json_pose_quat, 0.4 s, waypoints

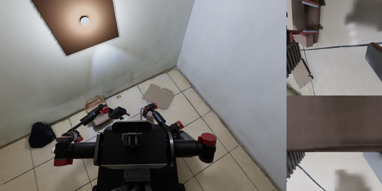R 370 -31 42, -1 15 -99, -100 -7 0, 63. L 384 118 126, 0 -61 -79, -20 77 -60, 70. Camera -129 -40 1490, 48 -1 -88, -2 -100 0
{"right": {"position": [0.370, -0.031, 0.042], "rotation": [0.054, -0.729, 0.680, 0.055], "gripper": 0.063}, "left": {"position": [0.384, 0.118, 0.126], "rotation": [0.035, 0.096, -0.941, 0.323], "gripper": 0.070}}

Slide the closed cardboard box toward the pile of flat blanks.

{"right": {"position": [0.369, -0.054, 0.043], "rotation": [0.049, -0.724, 0.686, 0.049], "gripper": 0.064}, "left": {"position": [0.385, 0.123, 0.135], "rotation": [0.032, 0.095, -0.941, 0.323]}}
